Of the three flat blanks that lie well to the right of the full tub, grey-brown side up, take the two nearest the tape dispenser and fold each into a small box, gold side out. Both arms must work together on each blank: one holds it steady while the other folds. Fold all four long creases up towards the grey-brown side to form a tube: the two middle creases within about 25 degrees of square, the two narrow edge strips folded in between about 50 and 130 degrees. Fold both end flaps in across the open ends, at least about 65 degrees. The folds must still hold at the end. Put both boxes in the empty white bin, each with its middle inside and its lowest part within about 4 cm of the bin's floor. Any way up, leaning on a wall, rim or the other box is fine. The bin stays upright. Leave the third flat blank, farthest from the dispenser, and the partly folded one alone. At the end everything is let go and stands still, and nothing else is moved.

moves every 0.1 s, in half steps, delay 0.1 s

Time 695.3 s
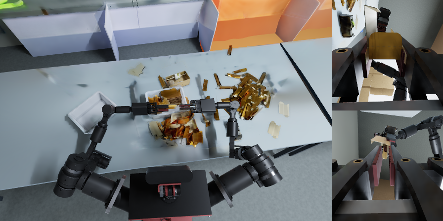C561 R527760400400499494506520402012e615785330 L507758396600501505500401513026e389782320

R500506510536500502506
R501506508534502502509
R499504508534502502506
R499506508534500502509
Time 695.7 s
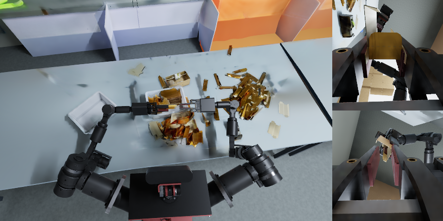C561 R527761402400499494505550414021e615784331 L507758396600501505500401513026e389782320

R501506508534500502506
R500506510534500502509
R498504510536500502506e488496508
R499504508536500502509e488498508
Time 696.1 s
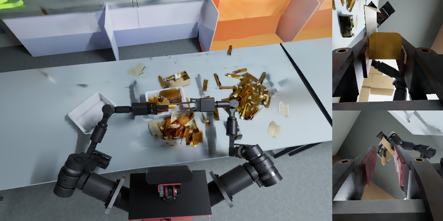C561 R527762403400499493504570429029e614784333 L507758396600501505500401513026e389782320

R499504508534500502506
R500506510534500502509
R501506508534500502506
R499502506518500501505
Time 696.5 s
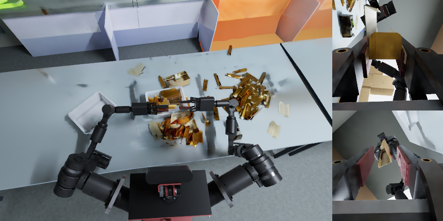C561 R527763406400499494502587451037e613783334 L507758396600501505500401513026e389782320

R499502504516500501506
R499504506526502501506
R499504506520502501505
R499504504520500501507
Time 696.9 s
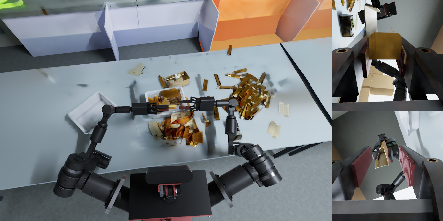C561 R527764406400499494501593464042e613783335 L507758396600501505500401513026e389782320

R499504504522500502506
R499502506518500501500
R499502504512500500500
R499500504516500501500
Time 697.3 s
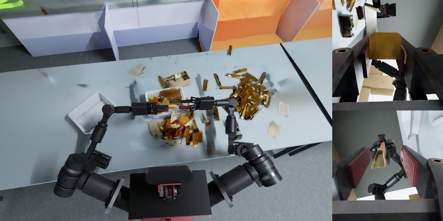C561 R527764407400499494500598479046e613782335 L507758396600501505500401513026e389782320

R498500502522500502500
R496498499512500500500
R496498499
R498498498
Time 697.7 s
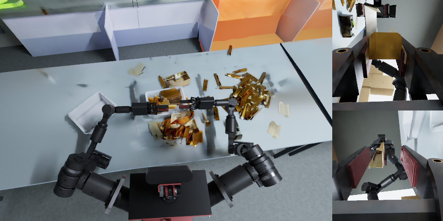C561 R527764407400499494500599487046e613782336 L507758396600501505500401513026e389782320

R498496498
R496496497
R496496497
R498498498
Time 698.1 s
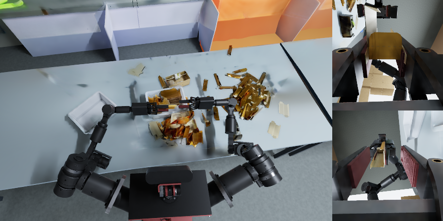C561 R526763407400499493500599487046e613782335 L507758396600501505500401513026e389782320

R498498498
hold
hold
hold
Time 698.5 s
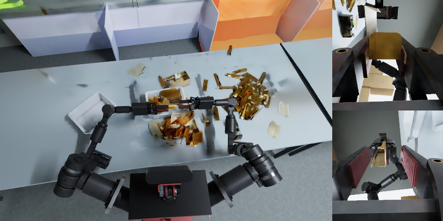C561 R526763407400499493500599487046e613782335 L507758396600501505500401513026e389782320

hold
R502508500500500500487
R504516501500500500487
R504518501500500500491
R502516498
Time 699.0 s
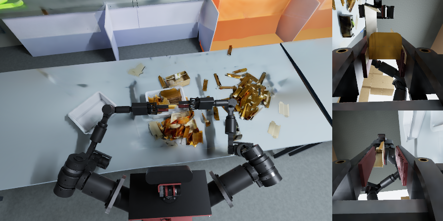C561 R526765407400499494500599487031e613783335 L507758396600501505500401513026e389782320

R502516498500500500486
R504518501500500500485
R504518501500500500489
R502514498
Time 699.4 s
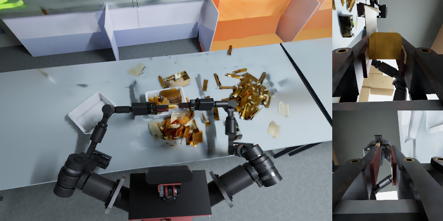C561 R527769407400499494500599488014e613783334 L507758396600501505500401513026e389782320

R492508499
R484502499
R482500497
R482498497
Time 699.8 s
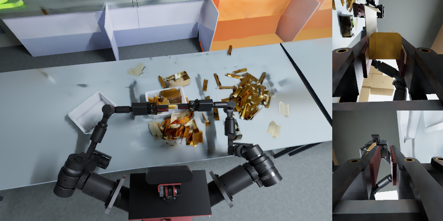C561 R525770406400499494500599487014e612783334 L507758396600501505500401513026e389782320

R480498499
R480500499
R480500499
R480498499
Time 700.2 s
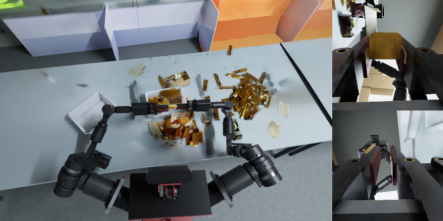C561 R521770406400499494500599487014e610783333 L507758396600501505500401513026e389782320

R480496499
R482496499
R482494499
R488496500
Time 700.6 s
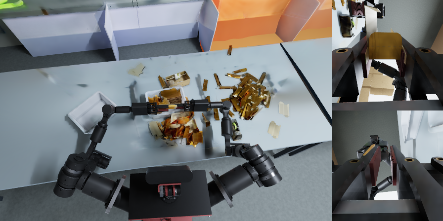C561 R517769406400499494500599487014e609783333 L507758396600501505500401513026e389782320

R492490501
R494484501
R494482501
R496480499
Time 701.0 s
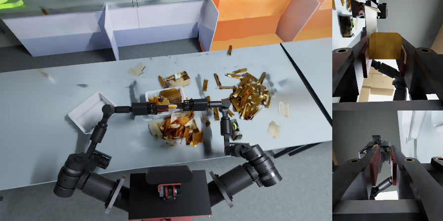C561 R516767406400499494500599487014e608783334 L507758396600501505500401513026e389782320

R496480497
R498484498
R499484496
R499484494
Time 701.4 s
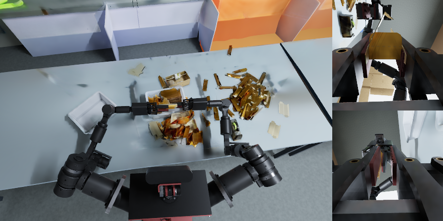C561 R515764405400500493501599487014e607783334 L507758396600501505500401513026e389782320

R501488496
R501486496
R501482494
R501488496
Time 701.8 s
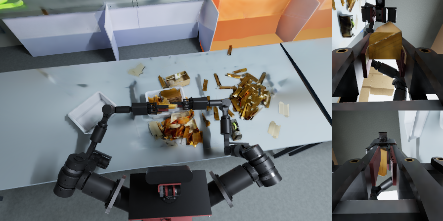C561 R515760404400500493501599487014e607783334 L507758396600501505500401513026e389782320

R501492492
R500492488
R500494486
R501496484
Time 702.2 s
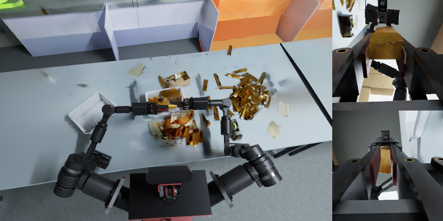C561 R515759403400500494500599487014e607784333 L507758395600501504500401513026e389782320

R503500492
R505504505
R506504509
R507504507
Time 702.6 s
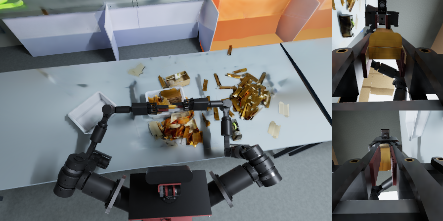C561 R516760403400499494500599487015e608784332 L507758396600501505500401513026e389782320

R505502505
R506502503
R506504503
R508504501
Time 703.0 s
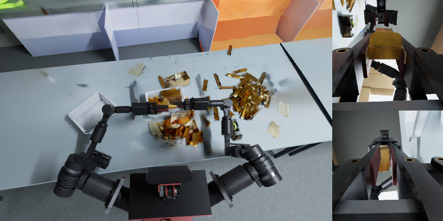C561 R517760404400499494500599487015e608784333 L507758396600501505500401513026e389782320

R506504501
R506504501
R506504501
R504502501
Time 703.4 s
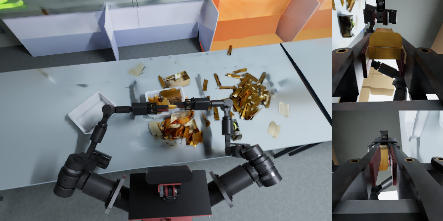C561 R518761404400499494500599487015e609784333 L507758396600501505500401513026e389782320

R502502500500500500508
R504502499500500500508
R504502499500500500506
R504502501
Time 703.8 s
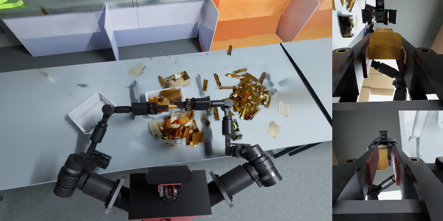C561 R519761404400499494500599487021e609784333 L507758396600501505500401513026e389782320

R504504501
R504504499
R504502499
R504502499
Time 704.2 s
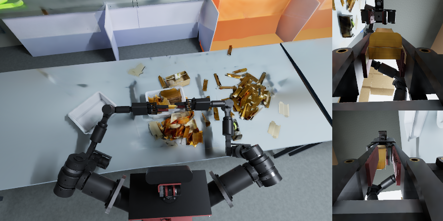C561 R520762404400499494500599487021e610784333 L507758396600501505500401513026e389782320

R504502501
R504504501
hold
hold
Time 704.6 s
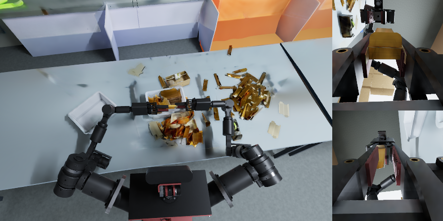C561 R520762404400499494500599487021e610784331 L507758396600501505500401513026e389782320

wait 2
R501498494500504500500
R502498488500508498500
R500498486500510498500
R500500486500510498500
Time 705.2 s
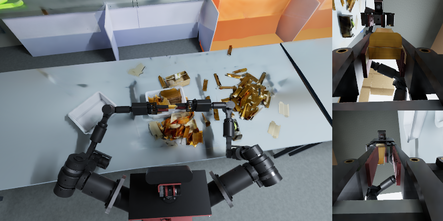C561 R521762402400500498501599487021e610786328 L507758396600501505500401513026e389782320

R498500487500510500500
R496498487502510500500
R494498487500508498500
R494500489500508498500
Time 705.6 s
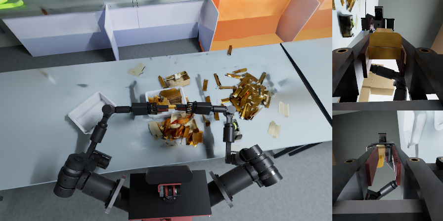C561 R520762399400501505500599487021e608789320 L507758395600501505500401513026e389782320

R492500490
R489500492
R487500496
R486500500
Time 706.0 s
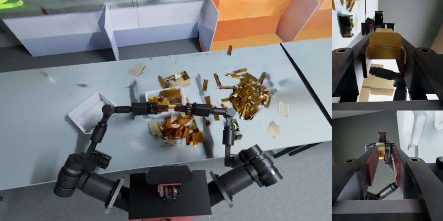C561 R519761399400501508500599488021e607789317 L507757396600501505500401513026e389782320

R498500500500496502500
R510500500500492502500e523494522
R512500500500492500500e523494520
R513498506500494500511
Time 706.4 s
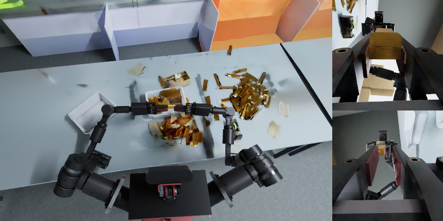C561 R520762399400501504500599488022e609789321 L507758396600501505500401513026e388782320

R512496510500494500511
R512496510500492500508
R512494510500494502500
R510494510500494502500
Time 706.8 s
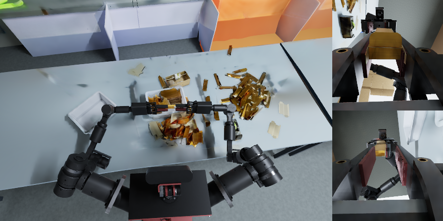C561 R522761400400500499500599487030e611787325 L507758396600501505500401513026e388782320

R509496508
R507496507500496500511
R507496505500498500511
R505496507500498500508
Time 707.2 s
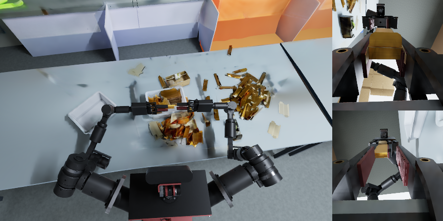C561 R523761402400500496500599487039e612785329 L507758396600501505500401513026e388782320

R505498507
R505496505
R503496505
R503498505
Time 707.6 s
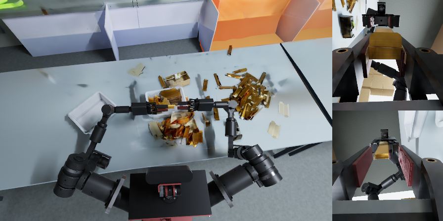C561 R524760403400500496500599487040e613785331 L507758396600501505500401513026e388782320

R503498505
R504498503500498500500
R504498503
R501498504
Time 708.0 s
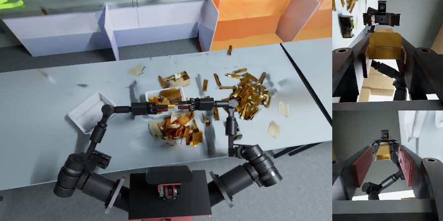C561 R525760404400500495500599487040e614784332 L507758396600501505500401513026e388782320

R501498504
R504498503
R504498503500498500500
R503498505
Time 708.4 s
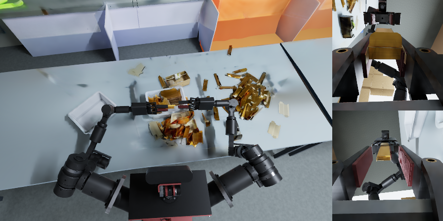C561 R526760404400500494500599487040e614784333 L507758396600501505500401513026e388782320

R501498504
R502498502
R502498502
hold
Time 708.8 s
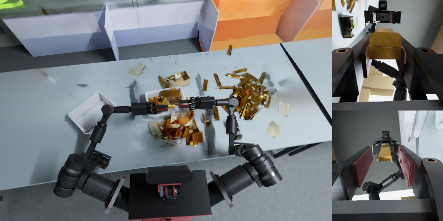C561 R526759405400500494501599487040e614783334 L507758396600501505500401513026e388782320

hold
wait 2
L496502501502500500500e498500500
L484510507506498503500e492498501
L471520517511498506500e484496501
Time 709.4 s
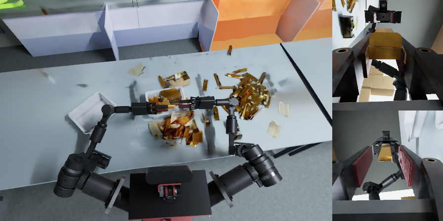C561 R526759405400500494500599487040e614783334 L506758396600501505501401511026e387781320

L455528525517496509500e477494504
L439536534520494512500e469492503
L422542537524496516500e463490504
L410546541527496519500e459486505
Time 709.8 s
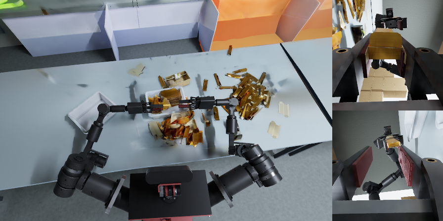C561 R526759405400500494500599487040e614783334 L494766402599509509509401495026e382780320

L397548543531496520500e451486500
L385548541533496520500e447482499
L373546541535496522500e444480496
L365542539536498525500e441476498
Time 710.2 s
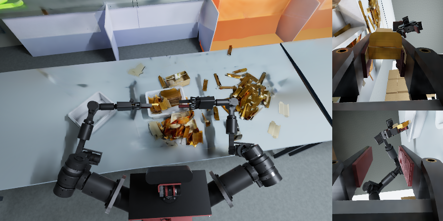C561 R526759405400500494500599487040e614783334 L471776411597521515524408470026e372776321

L358538534536500525500e441472498
L353532529538502527500e440470496
L350524522538502527500e440468494
L349516516536504527500e441466492
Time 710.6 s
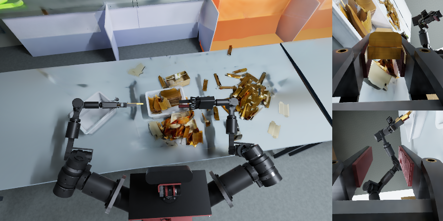C561 R526759405400500494500599487040e614783334 L438783417591535522541431441026e358770320

L350510510536506527500e443464492
L355502505536508527500e445462490
L360496500534508526500e447462489
L365488495532508524500e451462489
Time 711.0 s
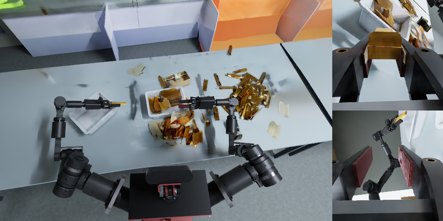C561 R526759405400500494500599487040e614783334 L408784418585545527547459422026e347762318

L374484490530510524500e455462488
L387482486527510521500e459462489
L399478484525510519500e463464489
L409478484521510518500e468466488
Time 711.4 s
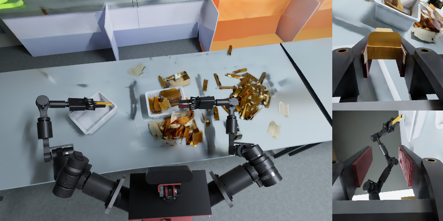C561 R526759405400500494500599487040e614783334 L388781415581551530545482412026e340756315

L422478484520508516500e471470491
L436478485518508513500e477476490
L449482487512506510500e483480493
L463486491509504508500e487484496
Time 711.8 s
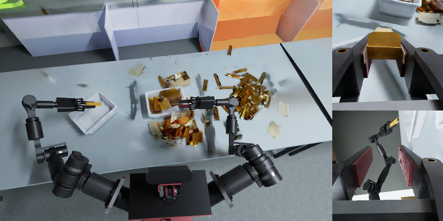C561 R526759405400500494500599487040e614783334 L374777412577555532540497408026e335751314

L479492494505502505500e492490497
L492498499e496496497
hold
hold
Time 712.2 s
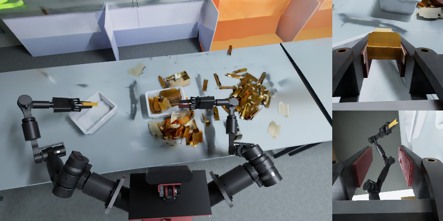C561 R526759405400500494500599487040e614783334 L371776411576556533539500408026e335751313

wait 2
L503542507e510516500
L514638515500500498500e533550496
L529716507e552574491
L534692492e547564488
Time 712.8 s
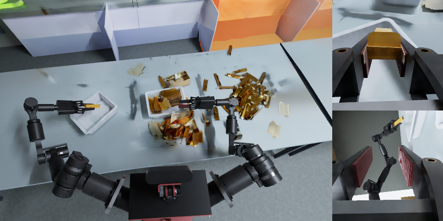C561 R526759405400500494500599487040e614783334 L374805413576556533539502408026e339756312

L522592488e524530492
L507518495
hold
hold
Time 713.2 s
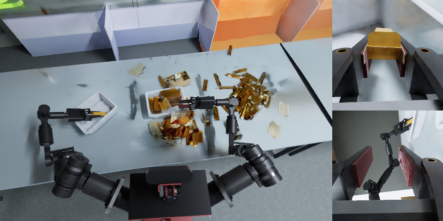C561 R526759405400500494500599487040e614783334 L376813412576556533539500408026e342762311

hold
L500500502500500502518
L500500502500500502518
L500500500500500500514
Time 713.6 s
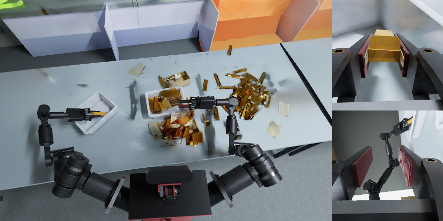C561 R526759405400500494500599487040e614783334 L376812412576556533539500408040e342762311

hold
L498490498
L494480497
L489462496
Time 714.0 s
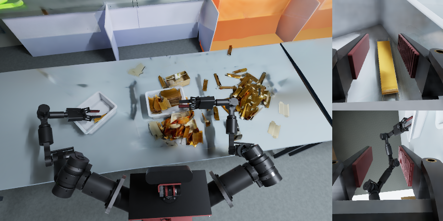C561 R526759405400500494500599487040e614783334 L376810412576556533539500408041e342761311

L485450495
L479430492
L475416490
L473408491500500502493
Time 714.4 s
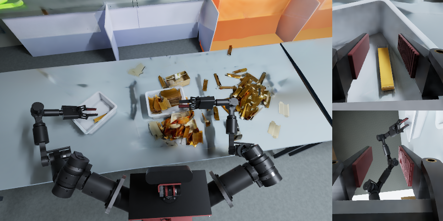C561 R526759405400500494500599487040e614783334 L372797410576556533540500408041e338756311

L473404491500500502493
L473404491502502500490
L473408491
L479426494
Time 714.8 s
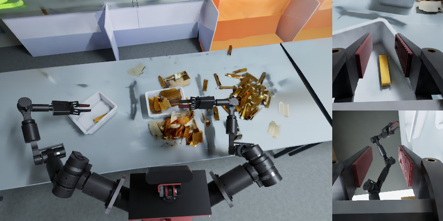C561 R526759405400500494500599487040e614783334 L366777408576556532539499408030e333749311

L483444495
L492470499
L498490500
hold
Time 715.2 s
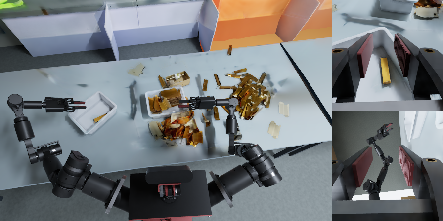C561 R526759405400500494500599487040e614783335 L364770407576556532539500408030e331745312

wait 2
R498498500502498500500e501496506
R489496496502494498500e500492514
R479490492505492495500e500486524
R468486486510488492500e500480533
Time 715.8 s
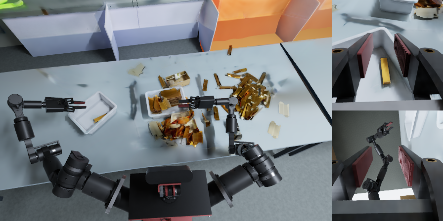C561 R524758405400501491502599489040e614781338 L364770407576556532539500408030e331745312

R458486483514484488500e500472545
R453486480517480485500e501462555
R451486477520478481500e501452563
R451486477522476477500e500444567
